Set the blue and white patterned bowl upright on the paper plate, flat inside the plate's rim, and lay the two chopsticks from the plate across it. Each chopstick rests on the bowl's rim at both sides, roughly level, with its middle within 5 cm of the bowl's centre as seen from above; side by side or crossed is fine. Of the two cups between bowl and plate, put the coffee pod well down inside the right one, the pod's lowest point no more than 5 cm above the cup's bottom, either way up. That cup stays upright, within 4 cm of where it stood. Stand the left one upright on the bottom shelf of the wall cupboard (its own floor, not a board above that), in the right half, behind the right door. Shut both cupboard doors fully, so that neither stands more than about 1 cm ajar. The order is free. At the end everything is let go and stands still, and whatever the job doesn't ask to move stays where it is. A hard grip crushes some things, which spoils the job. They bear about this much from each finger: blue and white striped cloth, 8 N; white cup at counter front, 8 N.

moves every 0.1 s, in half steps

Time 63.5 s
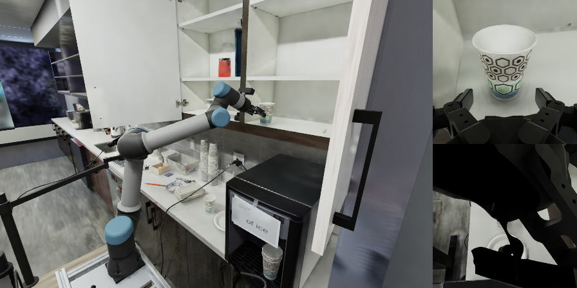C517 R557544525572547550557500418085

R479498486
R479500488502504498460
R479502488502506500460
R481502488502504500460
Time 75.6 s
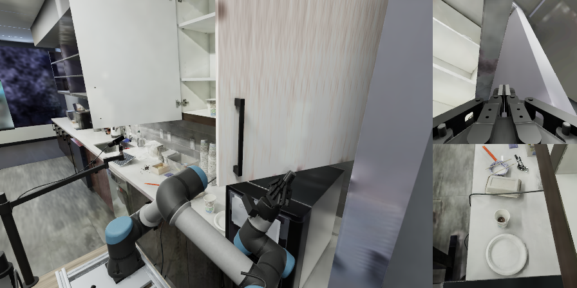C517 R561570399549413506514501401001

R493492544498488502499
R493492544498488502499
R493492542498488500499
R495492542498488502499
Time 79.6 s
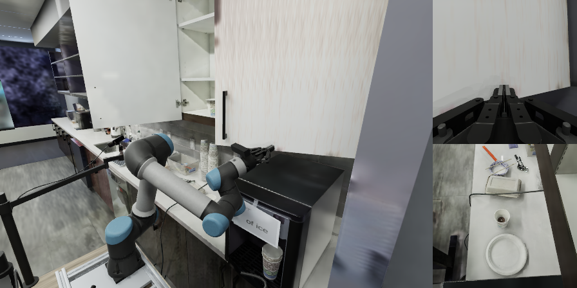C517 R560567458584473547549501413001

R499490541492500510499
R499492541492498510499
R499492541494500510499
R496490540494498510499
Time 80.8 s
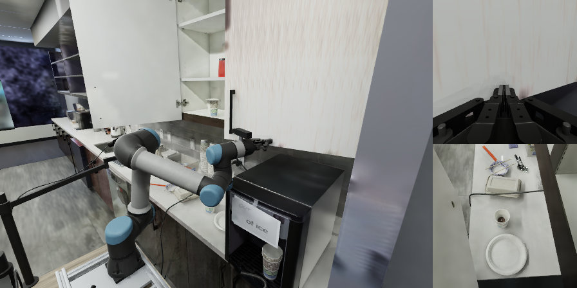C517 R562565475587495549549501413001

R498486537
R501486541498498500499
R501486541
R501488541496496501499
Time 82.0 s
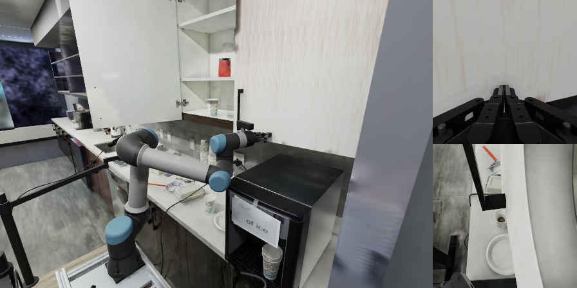C517 R565561491585499552552500415001

R501494524
R501494522500496500499
R502496520
R502496520
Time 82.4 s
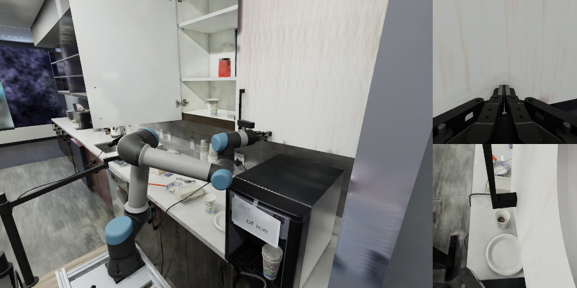C517 R565561494585500553553500415001

R500496520
R500496518500496500499
R499498516
R499498515
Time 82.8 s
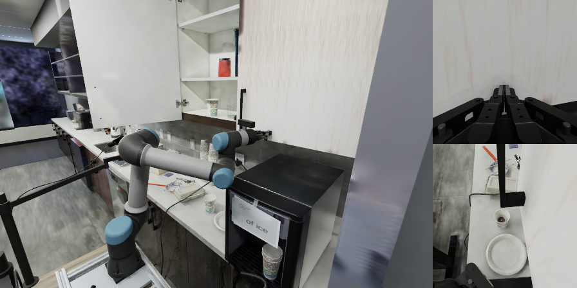C517 R566561496584500554554501416001

R499496515
R501496514
R501496514
R501498512500496500499
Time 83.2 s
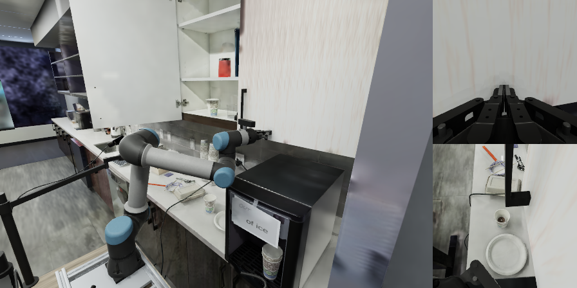C517 R566560497584500554554501416001

R498498511
R498498511
R500498510
R500498510
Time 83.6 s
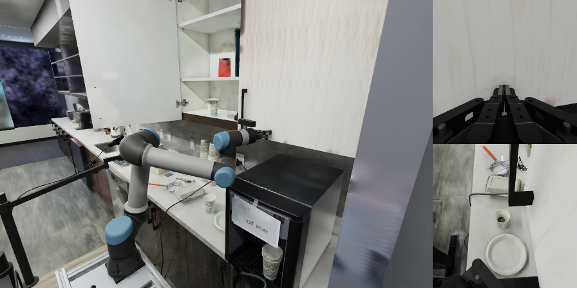C517 R566560498583500555555501417001

R498498511
R498496511
R499496513
R499496513
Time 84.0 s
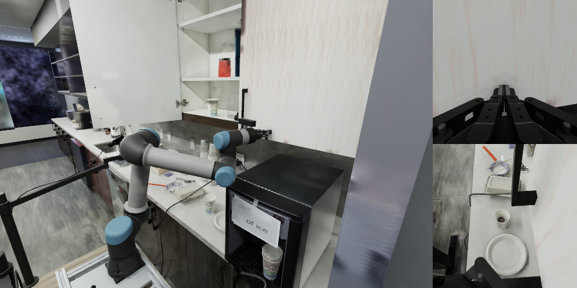C517 R567560499583500555555501417001

R499498513500496500499
R500498510
R500498508
R499498504
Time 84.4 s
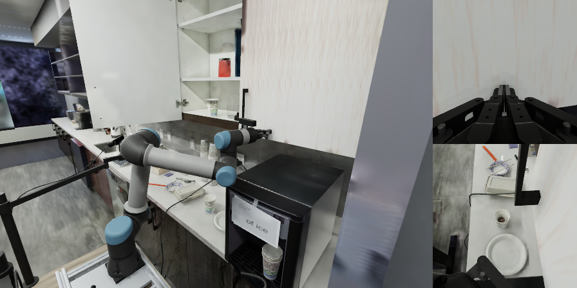C517 R567560500582500557557501418001

R497498505
R497498505
R499498504
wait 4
R482502510502502498499
R435504530507506492499
R374506552514512487499
R320508559522514481499
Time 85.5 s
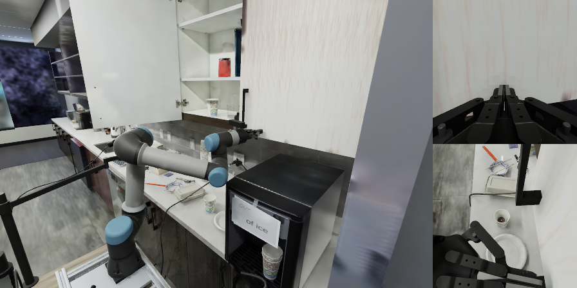C517 R552561506585492553553502415001

R296510548528514480499
R308512529527510482499
R364510513520506488499
R435504504509502494499
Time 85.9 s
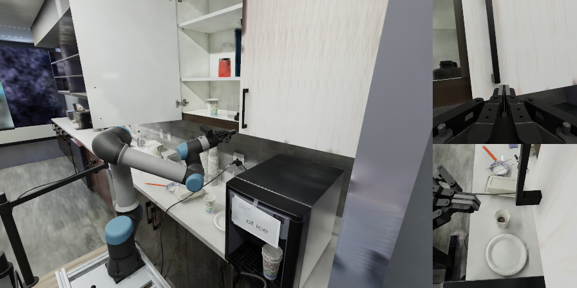C517 R522563512586477545549510413001

R482500500
hold
hold
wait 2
R498496509502498498499
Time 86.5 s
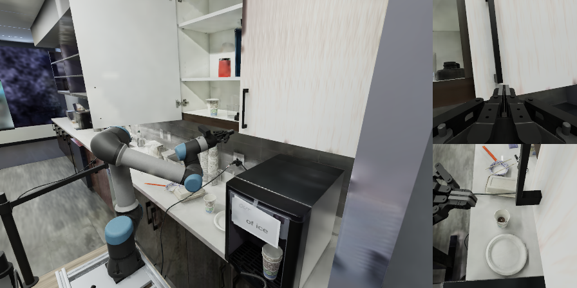C517 R521563512586476545549510413001

R491486543507490494499
R477472593514476489499
R458462646521462485499
R432458689529448482499
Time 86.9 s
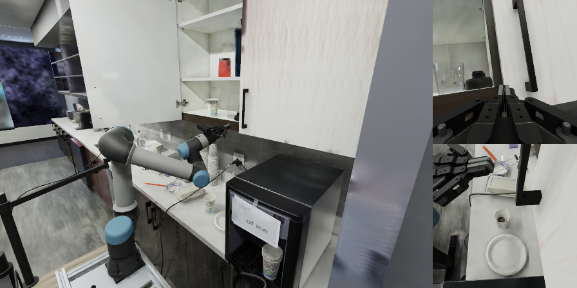C517 R515557531575465556563514424001

R400464720535438482499
R359474739539428481499
R318492746539420483499
R276512741542412485499
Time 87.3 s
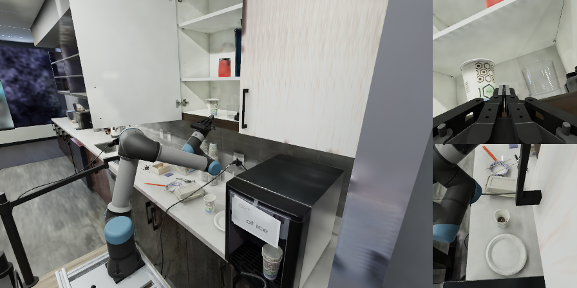C517 R487553574539442571592518465001

R346518650527442492499
R322532635527440492499
R280548629529432492499
R308546613523440495499
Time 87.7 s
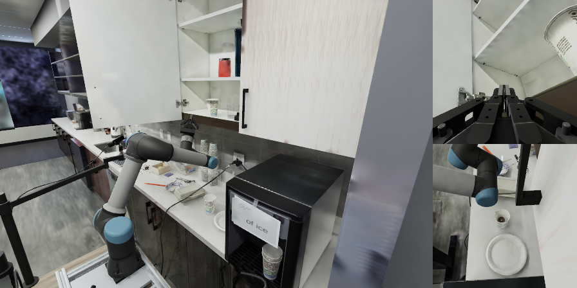C517 R450558600504426568598515510001

R302558586522442495499
R274572571523436495499
R302564559522446495499
R319568535518450498499
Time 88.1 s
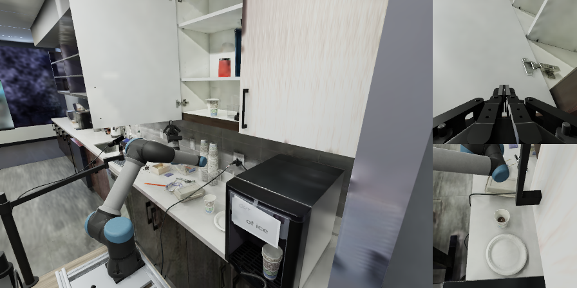C517 R415569611481418554589509545001

R314574522518450498499
R271594519520438498499
R329576504514456497499
R395550498508472498499
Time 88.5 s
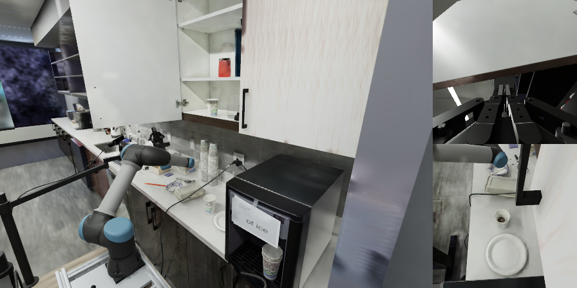C517 R381582613465414537571501570001

R457524499504488499499
R490510502
R501506504
R501506504
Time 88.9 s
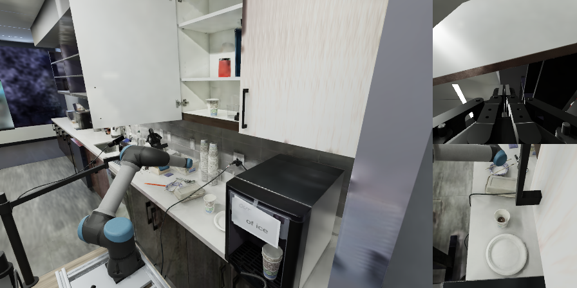C517 R378584613464413534569500573001

R500504502
R500506502
R500504502
hold
hold
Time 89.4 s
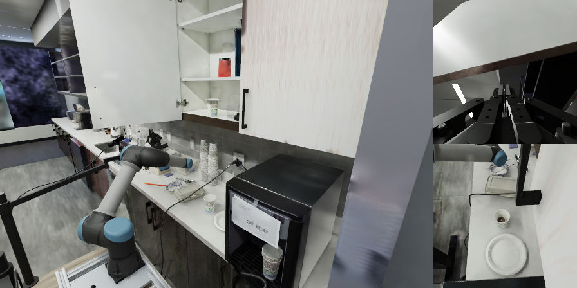C517 R378584613464413534569500573001

hold
R495490505500496502499
R490480510503490503499
R486472513505486505499
R490478510503488505499
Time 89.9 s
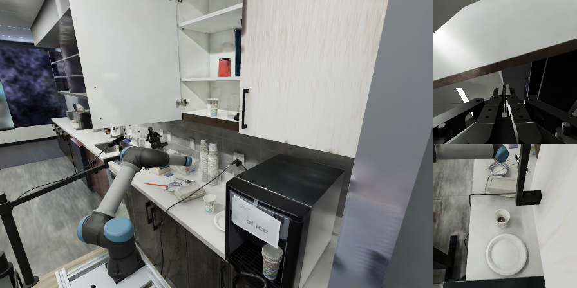C517 R376581615464412531564500577001

R490478508503490505499
R490476510503490505499
R486472513505488505499
R486472513503488505499
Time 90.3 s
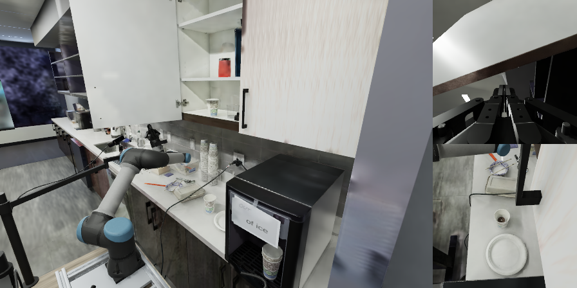C517 R374576617465410526559500581001

R486472511503488505499
R491480508503492503499
R493480506
R495476505
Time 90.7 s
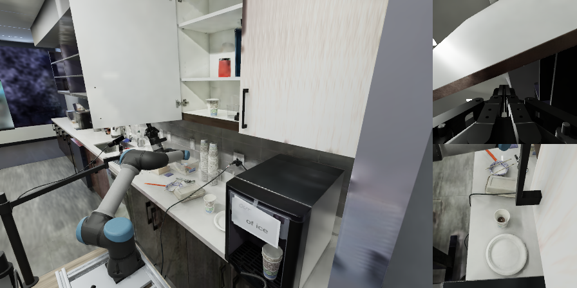C517 R373572618465409523555500583001

R493468506
R495472503
R499482494
R503490487
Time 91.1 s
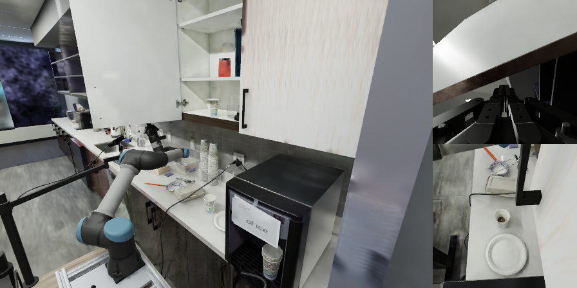C517 R372569619465409523555500583001

R507494484
R509494486
R509492486
R507492486
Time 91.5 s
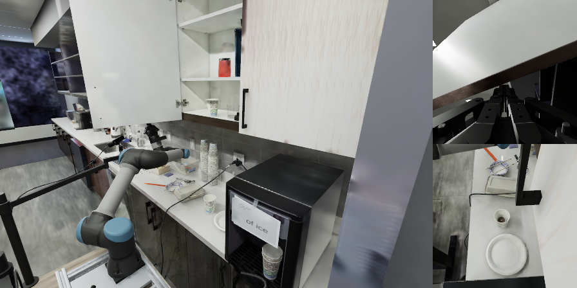C517 R373569617465409523555500584001

R507492484502500502499
R509492484
R510490481503500503499
R512490479
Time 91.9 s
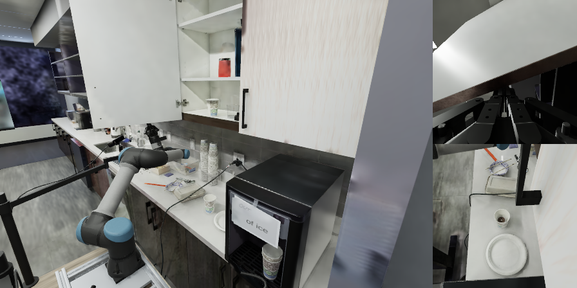C517 R374569615467409523555501584001

R516490472505500505499
R519490467505500505499
R521490465506500507499
R521490465505502505499
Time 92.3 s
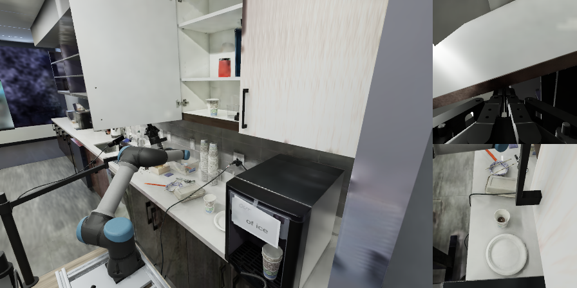C517 R377569610470407521554501584001

R521492465506502507499
R516492472505502505499
R519492473505500505499
R521490473505500505499
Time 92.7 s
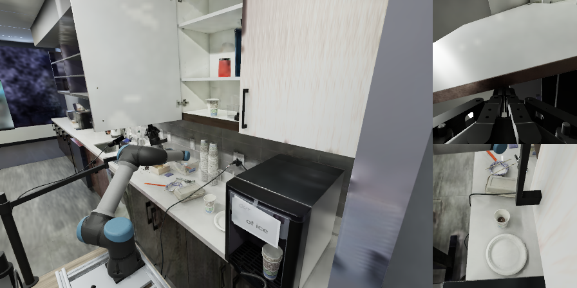C517 R380569606473405519555501584001

R526492470506500507499
R526492468506502507499
R526492468508502507499
R524492470505500505499
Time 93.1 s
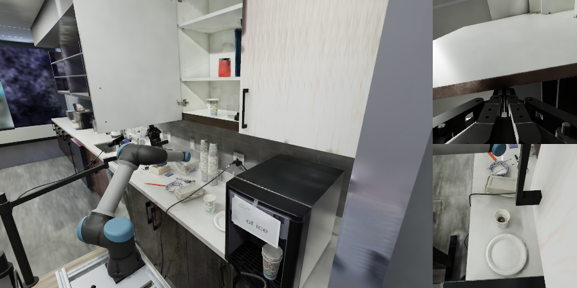C517 R383569601477404516555501584001

R527492472506500507499
R529492471506502507499
R531492471508502509499
R529492471508502509499
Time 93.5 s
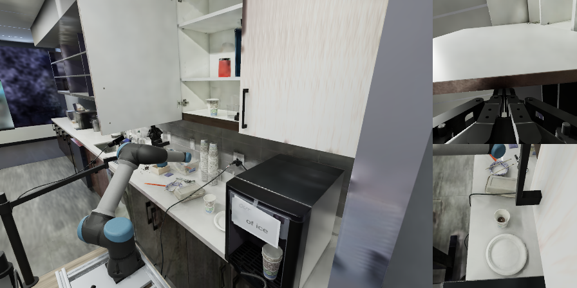C517 R388569597482402513555501583001

R529492473508502509499
R527492474508502509499
R529492475508504507499
R529494475506504507499
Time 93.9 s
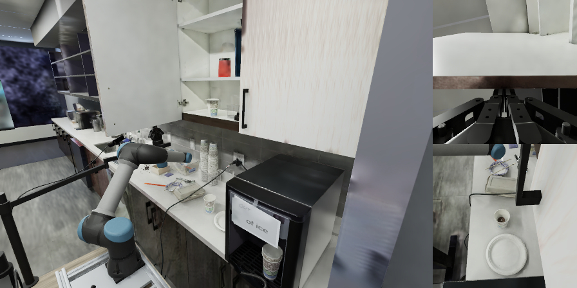C517 R392569594487401509556500583001

R534494476506506507499
R534494476506506509499
R534492476508506509499
R532492477506506507499
